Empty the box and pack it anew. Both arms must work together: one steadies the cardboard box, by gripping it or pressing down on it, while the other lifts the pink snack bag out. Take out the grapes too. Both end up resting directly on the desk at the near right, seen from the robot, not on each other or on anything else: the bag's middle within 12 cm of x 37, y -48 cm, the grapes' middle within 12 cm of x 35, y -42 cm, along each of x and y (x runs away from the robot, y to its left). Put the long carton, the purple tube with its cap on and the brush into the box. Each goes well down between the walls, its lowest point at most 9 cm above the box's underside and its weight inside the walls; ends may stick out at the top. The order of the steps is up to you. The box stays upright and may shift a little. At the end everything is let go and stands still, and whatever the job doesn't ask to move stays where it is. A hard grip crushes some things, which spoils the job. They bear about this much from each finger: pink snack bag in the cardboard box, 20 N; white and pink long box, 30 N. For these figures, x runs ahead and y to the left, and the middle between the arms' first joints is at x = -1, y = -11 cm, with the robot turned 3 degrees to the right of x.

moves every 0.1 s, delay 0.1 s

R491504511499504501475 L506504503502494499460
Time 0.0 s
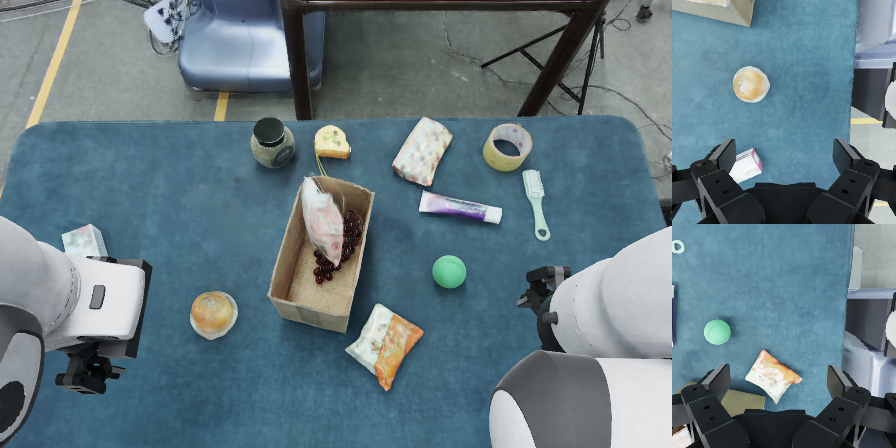C567 R556644271502600502496503400083e552560153 L431646274499600500501500400083e429560156

R482507523498507503475 L512507507503489499460
R479508527497506503478 L513509507503489499460
R481507526497507502487 L511508507502490499469
R481506524497508502495 L510507508503489498479
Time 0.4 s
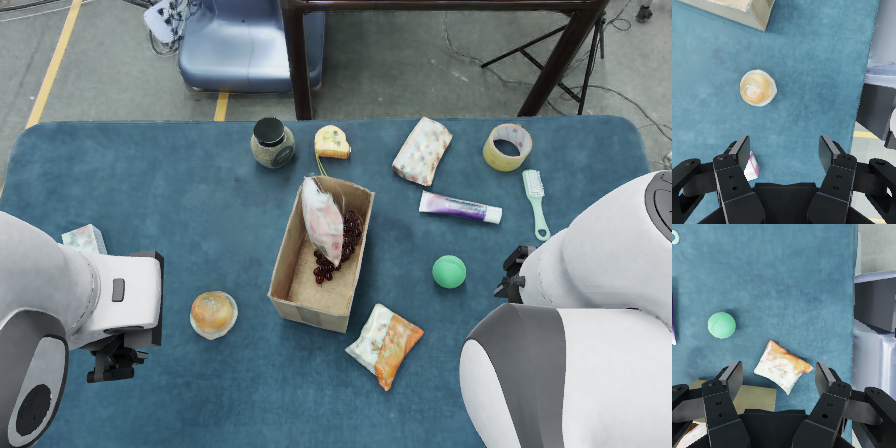C567 R549647279499600499487499401059e552556163 L435649276500600503515503401052e430560156

R476508527497508503500 L512508508503489499489
R484507520498505502500 L509506505502494499500
R486505519498505502500 L508505505502493499500
R483504521497507502500 L508505507503490498500
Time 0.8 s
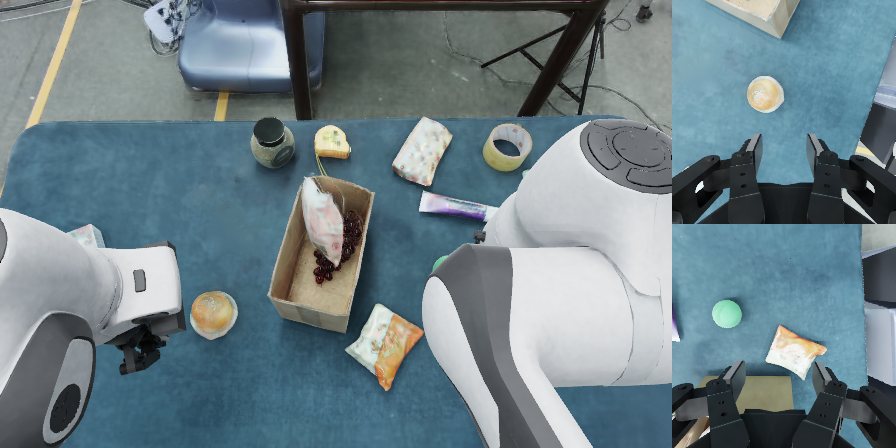C567 R542649287495600496478495403060e552553176 L438651279501600507528506404040e431559158

R476508529496508503500 L512508507503489498500
R484507521497505502500 L509507505501493499500
R486505518498505502500 L507505505501493499500
R483504520497507502500 L509505507502490498500
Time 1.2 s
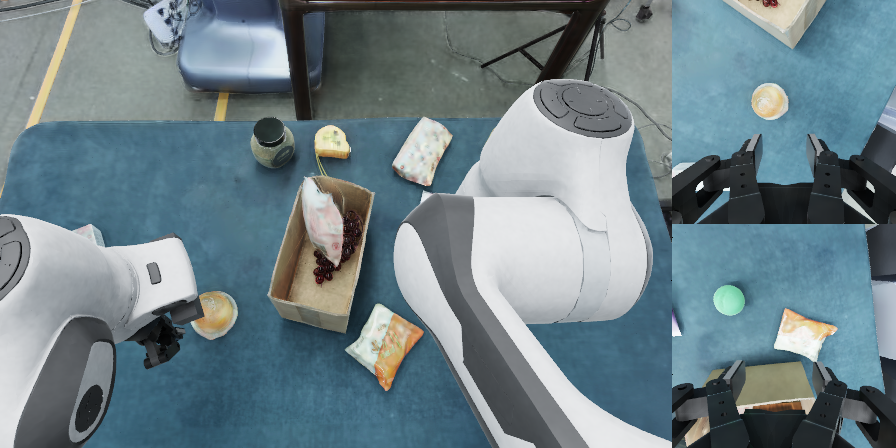C567 R534652295492599492469490405060e551553188 L442653281502600510540508409040e432559159

R476509529496508502500 L513508508503489497500
R485508521497505501500 L509507505502494499500
R486504518498505501500 L507506505502494499500
R482503520497507502500 L509505506502490498500
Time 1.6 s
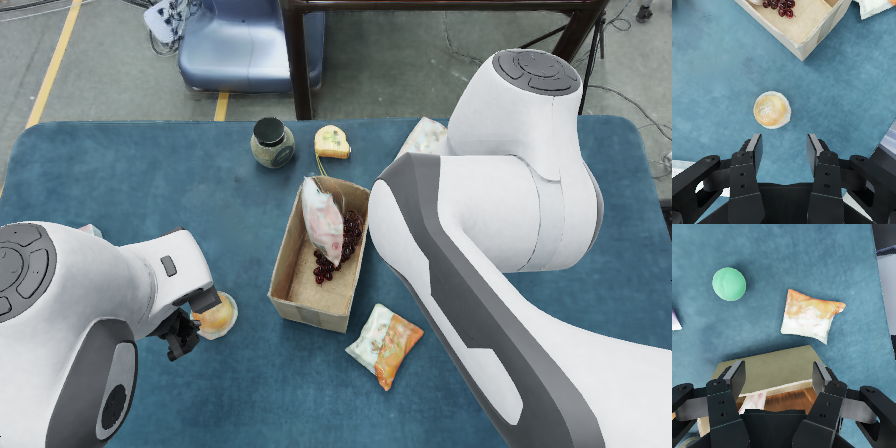C567 R527655304489599489460486409060e551554200 L446655283503599514551510415040e434558161

R475508529495508502500 L513508508503489497500
R485509521496505501500 L509507505502493498500
R487505518497505501500 L507505505502493498500
R483503519497507501500 L508505506502490497500
